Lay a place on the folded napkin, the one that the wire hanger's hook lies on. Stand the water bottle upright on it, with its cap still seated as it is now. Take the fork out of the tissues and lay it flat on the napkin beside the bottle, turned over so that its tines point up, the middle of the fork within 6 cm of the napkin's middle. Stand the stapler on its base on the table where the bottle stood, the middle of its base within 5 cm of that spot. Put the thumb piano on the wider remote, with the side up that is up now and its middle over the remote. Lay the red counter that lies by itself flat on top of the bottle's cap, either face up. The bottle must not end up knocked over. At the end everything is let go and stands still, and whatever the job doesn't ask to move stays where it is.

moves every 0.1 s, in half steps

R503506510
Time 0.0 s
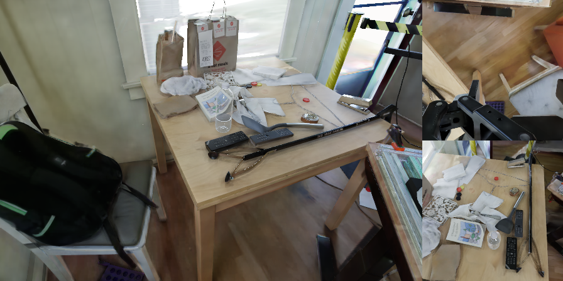C540 R583528333506599488481489402087e697474323

R503512519
R508526544
R511538569
R509536568
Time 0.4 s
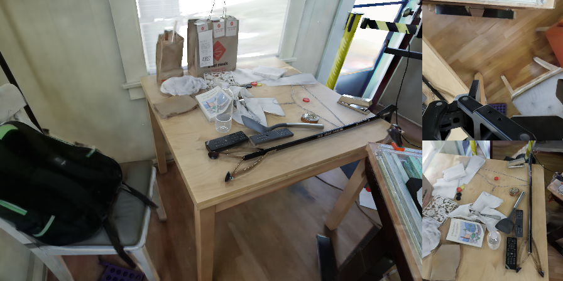C540 R584532338507599488480489403087e697474324

R511540575503500503500
R511542580505500504500
R513546587505500504500
R512536567502498505500
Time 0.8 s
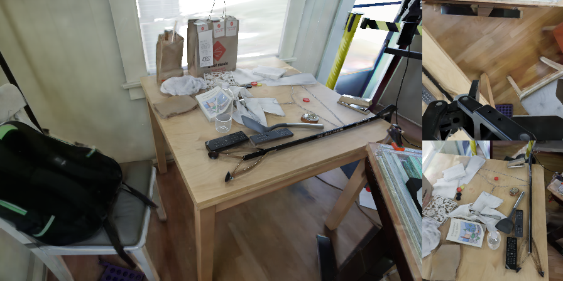C540 R586538349507599488479490403087e697474323

R511538569502498505500
R513540576504498506500
R515546586505498504500
R511536569
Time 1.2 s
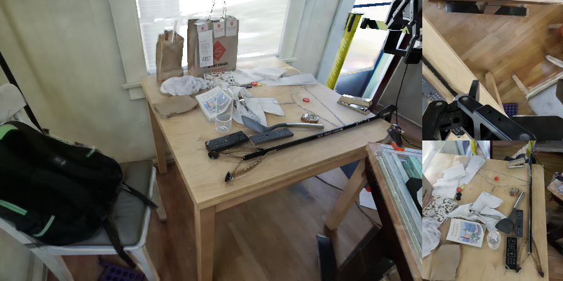C540 R588543358506599489479490403087e697474323

R510538571
R510540577505500504500
R512548589
R510538571
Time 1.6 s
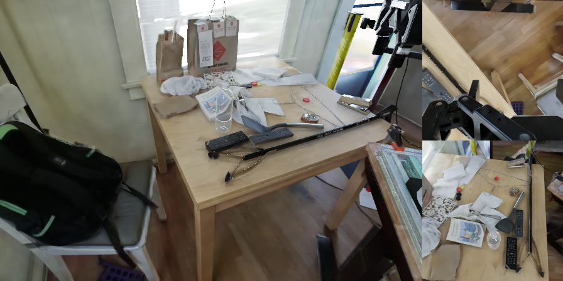C540 R590549368505599490478491403087e696473323

R510540571
R510542577
R514548590504498501500
R512540572
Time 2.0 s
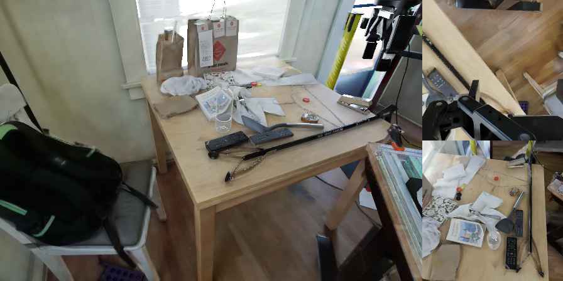C540 R592555378504599490478491403087e693471323

R511540574504500500500
R512542578
R514548590
R514540572504498501500
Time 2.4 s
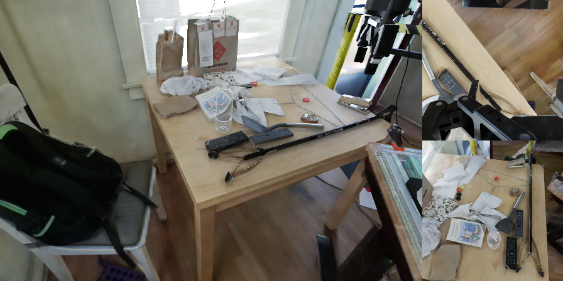C540 R593561387504600491477492403087e688468325

R515542575
R515542581506498500500
R515546590
R513536574
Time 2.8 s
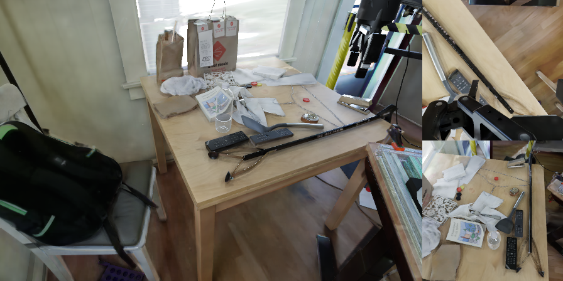C540 R595567397503600492476493403087e683465328

R514538579504500500500
R514538588
R516542599
R516532584
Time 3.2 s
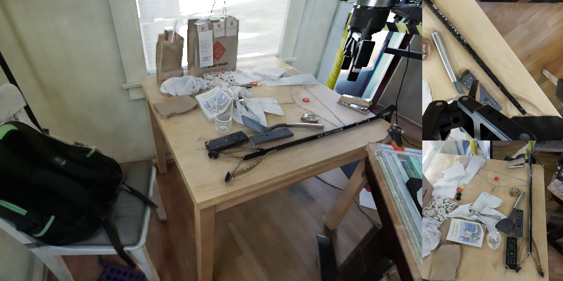C540 R597573406501600493475493403087e677462332

R515534586
R515538590505498498500
R516544599507498499500
R513534581
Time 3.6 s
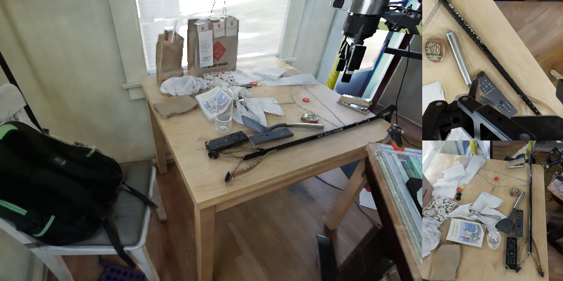C540 R600579417502600495475495403087e669460337

R510536582
R507538585503498499500
R506544593502500501500
R504536577
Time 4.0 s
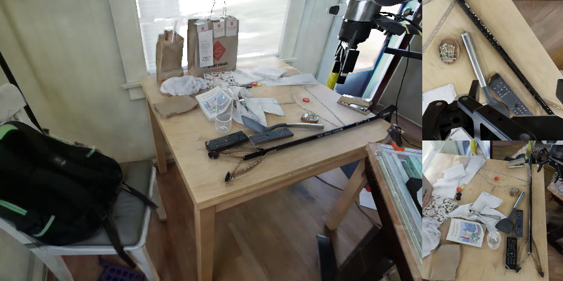C540 R602585426501600495474496403087e659459343

R504538581
R504540588504498500500
R506544597
R506536582
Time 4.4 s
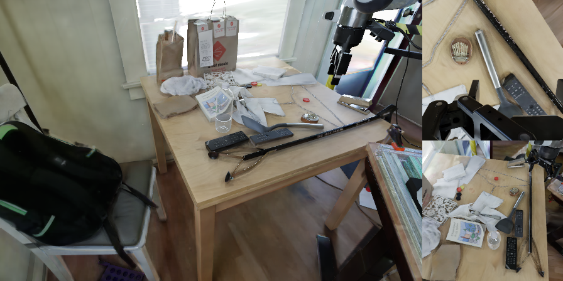C540 R604590436500600496474496404087e648459349

R507540585
R505544588505498498500
R509550596
R512540582506498496500
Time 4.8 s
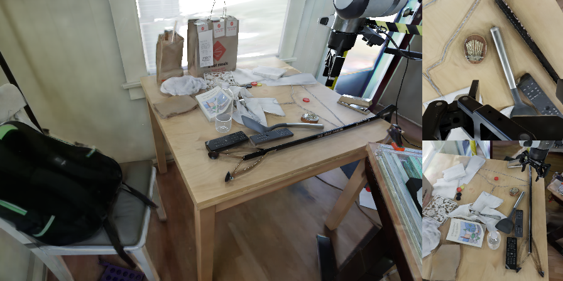C540 R605596445499600496473496404087e634461355

R514552577506498496500
R510564571
R507572568
R508564559
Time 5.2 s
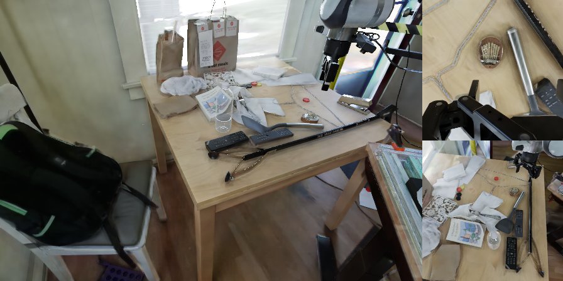C540 R607605453500600497473498404087e622466362

R504560549
R498554538504500500500
R494548530
R494542526
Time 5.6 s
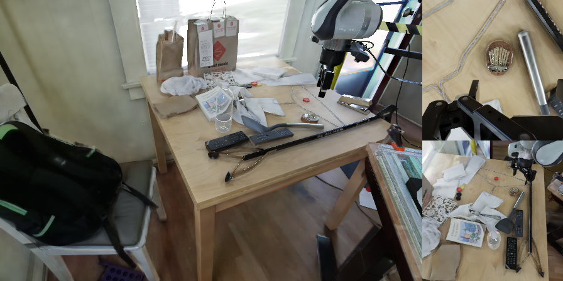C540 R607613455502600498473498404087e616471367

R495534524
R497526525
R496516522
R496514522
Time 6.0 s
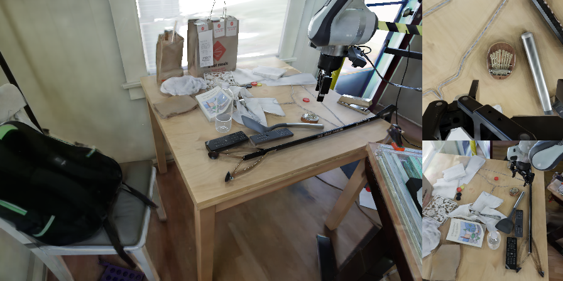C540 R608617456502600498472498404087e614474370

R494516519
R494518519
R494520519
R494514519
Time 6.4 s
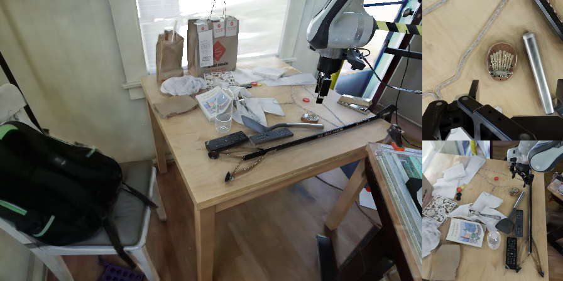C540 R608619456502600498472498404087e613475371

R494508519
R494504519
R493500519
R493500519
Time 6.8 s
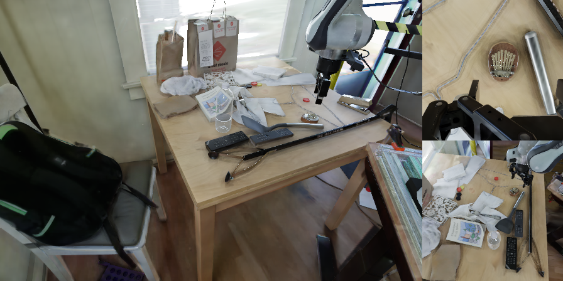C540 R607620457502600498473499404087e612476371

R496500516
R498500510
R499502504
hold
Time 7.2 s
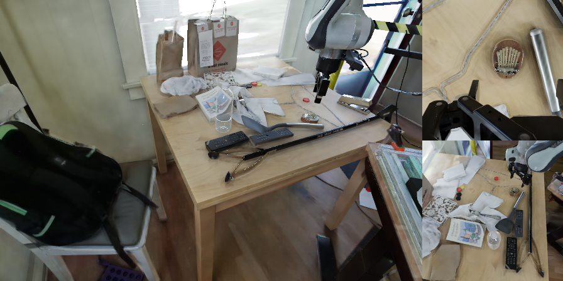C540 R607620459501600499473499404087e613476372

hold
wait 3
R503508499
R504518500
R506548500500506500483
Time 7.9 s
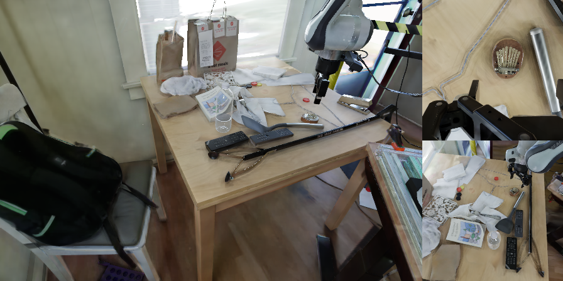C540 R607621458500600499473499404086e612477373

R510572502500510500483
R510562502498508499486
R509564504499506497488
R503558508501506498492
